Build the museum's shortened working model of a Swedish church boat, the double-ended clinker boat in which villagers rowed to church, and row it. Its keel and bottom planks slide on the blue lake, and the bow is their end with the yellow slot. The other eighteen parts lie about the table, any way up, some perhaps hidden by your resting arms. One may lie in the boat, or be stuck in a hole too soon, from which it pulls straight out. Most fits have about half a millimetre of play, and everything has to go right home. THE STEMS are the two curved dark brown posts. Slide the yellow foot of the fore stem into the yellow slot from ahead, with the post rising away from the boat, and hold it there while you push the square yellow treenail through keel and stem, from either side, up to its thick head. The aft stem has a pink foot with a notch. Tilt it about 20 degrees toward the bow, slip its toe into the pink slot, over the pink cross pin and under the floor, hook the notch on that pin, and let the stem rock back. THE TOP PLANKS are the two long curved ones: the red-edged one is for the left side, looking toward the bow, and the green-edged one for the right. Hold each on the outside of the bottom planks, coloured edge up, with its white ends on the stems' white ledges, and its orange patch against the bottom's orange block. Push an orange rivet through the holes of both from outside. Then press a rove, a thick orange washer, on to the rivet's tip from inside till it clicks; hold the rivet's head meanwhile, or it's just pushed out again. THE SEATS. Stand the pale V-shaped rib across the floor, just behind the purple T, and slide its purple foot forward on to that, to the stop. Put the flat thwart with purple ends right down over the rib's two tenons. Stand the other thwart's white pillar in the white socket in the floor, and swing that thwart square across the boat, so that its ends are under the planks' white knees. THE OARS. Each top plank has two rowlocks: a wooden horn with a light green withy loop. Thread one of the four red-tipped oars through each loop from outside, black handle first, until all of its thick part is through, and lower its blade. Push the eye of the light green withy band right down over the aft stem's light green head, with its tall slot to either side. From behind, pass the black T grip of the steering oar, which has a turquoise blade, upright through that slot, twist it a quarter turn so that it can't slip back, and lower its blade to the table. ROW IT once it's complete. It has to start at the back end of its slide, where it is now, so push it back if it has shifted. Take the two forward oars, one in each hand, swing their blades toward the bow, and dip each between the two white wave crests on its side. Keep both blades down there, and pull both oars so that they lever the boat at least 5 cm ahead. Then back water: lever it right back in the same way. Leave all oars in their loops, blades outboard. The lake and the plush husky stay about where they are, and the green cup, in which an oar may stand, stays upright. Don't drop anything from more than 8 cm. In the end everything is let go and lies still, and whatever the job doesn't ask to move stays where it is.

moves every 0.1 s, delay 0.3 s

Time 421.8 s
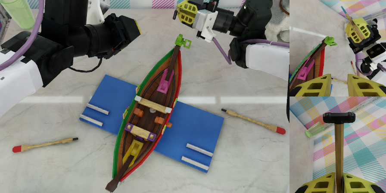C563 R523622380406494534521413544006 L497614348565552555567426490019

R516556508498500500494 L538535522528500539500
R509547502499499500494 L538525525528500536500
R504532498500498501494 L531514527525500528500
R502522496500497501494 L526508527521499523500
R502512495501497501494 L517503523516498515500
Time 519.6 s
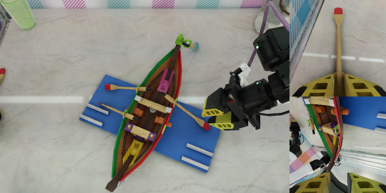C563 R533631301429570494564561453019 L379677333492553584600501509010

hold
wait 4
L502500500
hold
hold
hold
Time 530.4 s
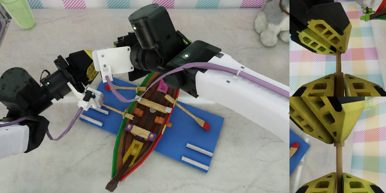C563 R483624345439558554487426566005 L474622339575495565500600507011

R500498501
R500498501
R500498500 L497501495500501500500
L494502491
L495502490
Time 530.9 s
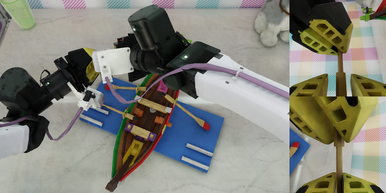C563 R482624345440558554486425565005 L474622339575495565500600507026

L493502488
L494499487
L493499485
L495499486500503500500
L495501487
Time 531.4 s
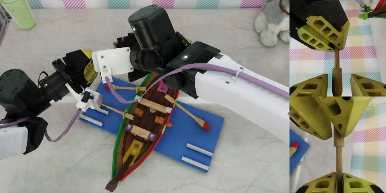C563 R482624345440558554487425565005 L472623339574496567500600506026

L495501487
L494503488499502500500
L497503488
L499503490
L500503491
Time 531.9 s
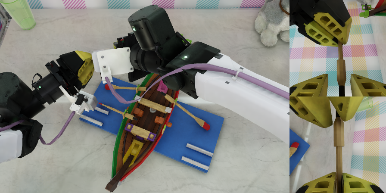C563 R482624345440558554487425565005 L469622337574495567500600508026

L500503492
L500503492
L500503492
L500503493
L501502495
L501501498
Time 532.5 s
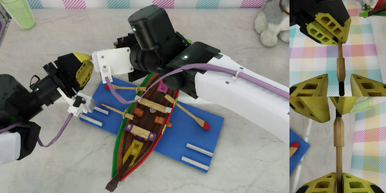C563 R482624345440558554487425565005 L468622336574495567499600508026

hold
hold
hold
R510497491490504500495 L497513494484500501500
R520495481480508500495 L495527487468500504500
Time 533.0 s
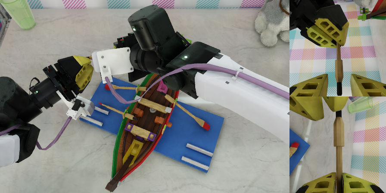C563 R482624345440558554487425565005 L468623334576496565499600507026

R536492465473512502495 L497526478458500507500
R547483454471515505495 L501525474453500510500
R557486446471516507495 L506522473453501514500
R562501440469516505495 L508525471452501518500
R562523439467515503495 L512530470453502522500
R559534439466515502495 L511531470455502524500
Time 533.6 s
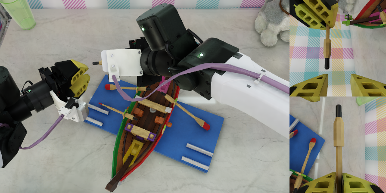C563 R489623338444567549494437578005 L467624330575516564496598480026

R556541441467515502495 L511536471456503527500
R553540442469515504495 L511537471457504529500
R548544447472515505495 L511535471459506531500
R544548451473515505495 L511532472461508532500
R534551462477513504495 L511532474465509531500
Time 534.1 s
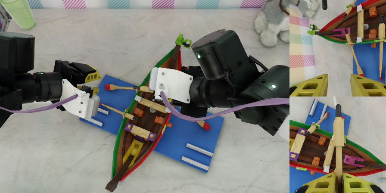C563 R516628315448577538517466593005 L475626322568562538473570434026

R525553470480511504495 L510531475467510530500
R514547480484508503495 L509530479473509526500
R506539488488506504495 L507528482477509523500
R500524494492504504495 L504523486483507518500
R499519495493502503495 L504519491488506513500
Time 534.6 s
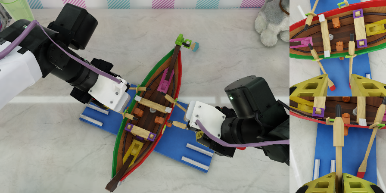C563 R533649299452584526535492593005 L484634317545589502448528419026

R498512495494501502495 L500513492492504509500
R498508495494500501495 L498509492494503507500
R498505495494500501495 L497506493495503506500
R499505495494500501495 L498506493495503505500
R499505495494500501495 L498506494495503505500
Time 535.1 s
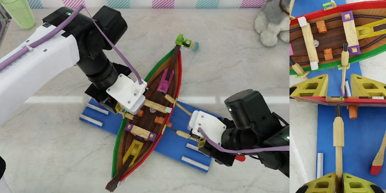C563 R535657297452585523539497592005 L488640316532594487440509420026

R498505495494500501495 L499507494495503505500
R499504496495500501495 L499506494496502505500
R499502496497500501495 L498504495497502503500
R500500498 L498501497
R500500498
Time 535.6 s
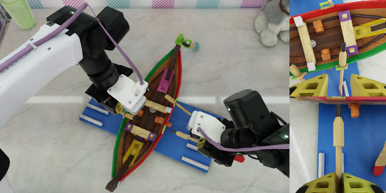C563 R535659297452585521539500592005 L488641315529594484440505420026

hold
hold
hold
hold
hold
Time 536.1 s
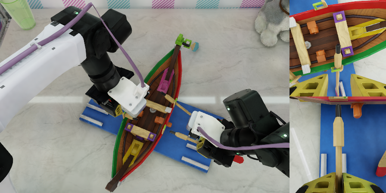C563 R534659296451585520540502592005 L487642314527595482438502421026

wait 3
R498500501
R496499503
R494499504
R492499505
R489497506
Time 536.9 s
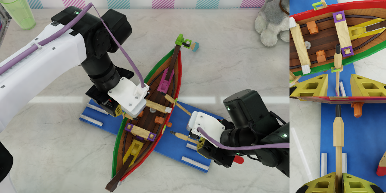C563 R534659296451585519540502592005 L487642314527595481438502422026

R490495507
R491493509504500501495
R493491511505500501495
R493491511505500501495
R493491511505500501495
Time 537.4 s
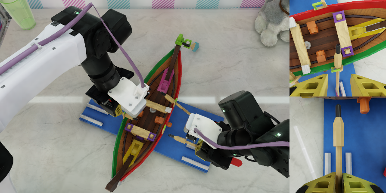C563 R533661294452586516540505592005 L487642314527595481438502422026

R493492511505500501495
R495493510505500501495
R497496508504500500495
R499498505
R499499503
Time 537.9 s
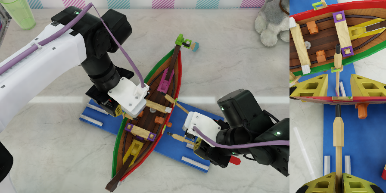C563 R532659296451586517540504592005 L487642314527595481438502422026

hold
hold
hold
hold
R498500501
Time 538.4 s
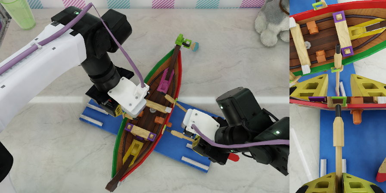C563 R532659297451585520540502592005 L487642314527595481438502422026

R496499502
R494499502
R493500502
R495500501
R498500501
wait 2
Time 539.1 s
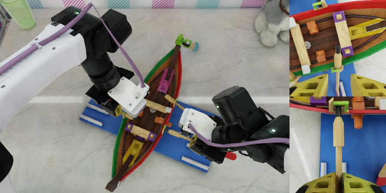C563 R530659298451585519539501592005 L487642314527595481438502422026

hold
hold
R496499503
R492499505500501501495
R489499506
R488500506
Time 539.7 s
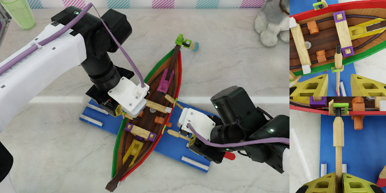C563 R529659298452585519539501592005 L488642314527595482438502422026

R488500506
R488500506
R488499506
R488499506
R492499504
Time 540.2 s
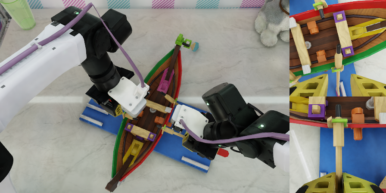C563 R526658300451585519540502592005 L488642314527595482438502422026

R493499504
R493499504
R492500504
R491500504
R491500504
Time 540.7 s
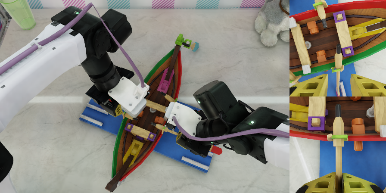C563 R522658302451585519540502592005 L488642314527595482438502422026

R492500503
R495500502
R498500501
hold
hold
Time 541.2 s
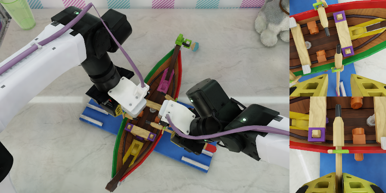C563 R518658303451585520540502592005 L488642314527595482438502422026

R494497503504495508495
R487492506508490517495
R488493505510486523495
R490494502511484527495
R492492500512483529495
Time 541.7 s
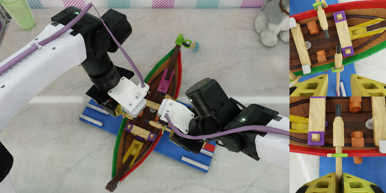C563 R517658304449583521539501592005 L488642314527595482438502422026

R492489499513483529495
R493487499513484529495
R493488499512484529495
R495494498510485526495
R497497498508487523495
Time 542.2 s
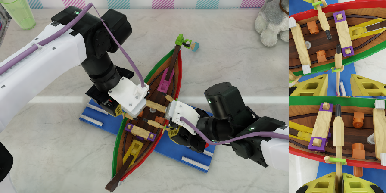C563 R515659306426564520527502596005 L488642314527595482438502422026

R501502497505491516495
R505507496502495510495
R506505496502497506495
R506505496501498503495
R506505496
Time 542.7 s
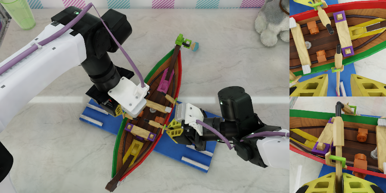C563 R514660306411543513515502599005 L488642314527595482438502422026

R506505496
R506505496
R506505496
R506505496
R504504496
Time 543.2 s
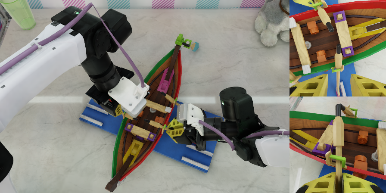C563 R514660306409540511513501599005 L488642314527595482438502422026

R502503496
R501503497
R501503497
R501503497
R501503497
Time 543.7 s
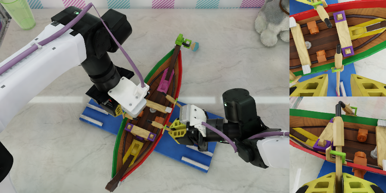C563 R515661306409539512513500599005 L488642314527595482438502422026

R501503497
R501503497
R501503498
R501503498
R501503498
